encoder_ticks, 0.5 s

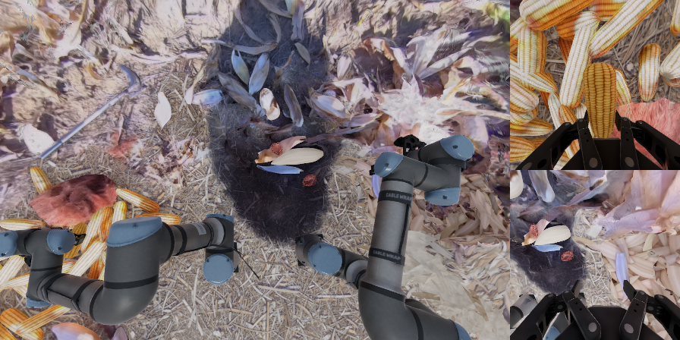R joints -114 -81 -106 -91 97 -15, 311 -458 253, -8 16 -98, -17 -98 -14, 87. L joints -4 -113 -95 -61 90 -69, 173 812 94, 0 1 -100, 43 90 1, 52. Camera 214 93 1144, 17 -6 -98, -8 -100 4
751,1126,843,1012,3146,1879,87,2000,764,963,1349,3074,1268,52

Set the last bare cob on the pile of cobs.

751,1126,843,1012,3146,1879,87,1999,737,936,1401,3074,1269,12
